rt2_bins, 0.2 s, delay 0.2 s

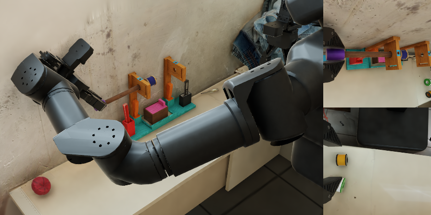R 315 -265 131, -9 17 -98, 99 10 -7, 59. L 518 297 190, 13 -61 -78, -99 -1 -16, 23. Camera -318 775 904, 60 -51 -61, -65 -76 0

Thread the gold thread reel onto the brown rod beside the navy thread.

0 126 124 115 126 132 128 113 128 128 128 128 128 128 250
